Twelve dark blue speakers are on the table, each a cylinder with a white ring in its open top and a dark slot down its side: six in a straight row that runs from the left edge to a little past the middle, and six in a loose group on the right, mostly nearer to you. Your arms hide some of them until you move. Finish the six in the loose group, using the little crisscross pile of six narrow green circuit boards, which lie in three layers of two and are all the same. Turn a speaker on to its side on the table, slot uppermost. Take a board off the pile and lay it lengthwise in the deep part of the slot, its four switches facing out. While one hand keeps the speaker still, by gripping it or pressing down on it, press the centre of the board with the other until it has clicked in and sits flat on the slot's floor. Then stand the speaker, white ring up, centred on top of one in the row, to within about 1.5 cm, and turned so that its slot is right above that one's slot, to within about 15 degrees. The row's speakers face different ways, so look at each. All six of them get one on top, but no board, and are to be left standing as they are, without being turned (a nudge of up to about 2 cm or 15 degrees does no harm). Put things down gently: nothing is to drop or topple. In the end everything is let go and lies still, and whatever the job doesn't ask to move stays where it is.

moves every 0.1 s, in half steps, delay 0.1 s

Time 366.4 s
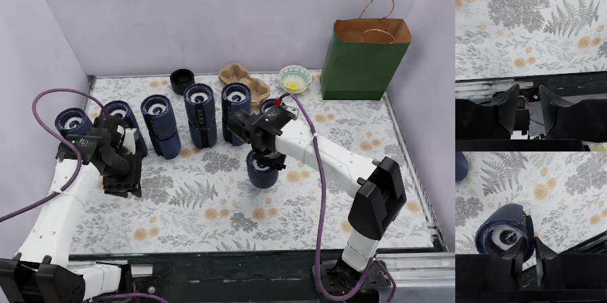C557 R530703369531586540588491453016 L433699345507596527600493501034

R570482523510558522490
R566482525510558522490
R565488524509560519490
R560490521509558517490
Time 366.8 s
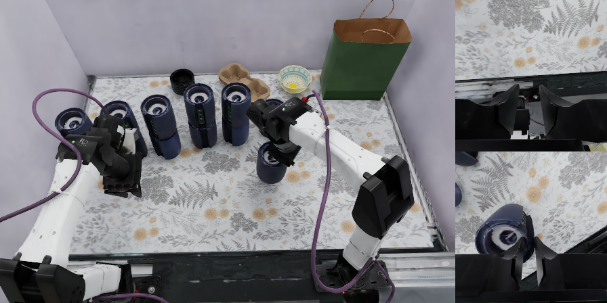C557 R536705371531590532575498434016 L433699345507596527600493501034

R549488515510546511490
R541494510509538505490
R535496507505532503490
R534498509505530503490
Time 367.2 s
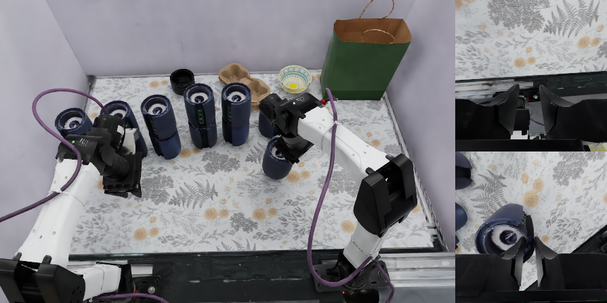C557 R540707373530592525561502420016 L433699345507596527600493501034

R536500510504530500490
R536500510505524496490
R533502508503520495490
R528506507503518495490
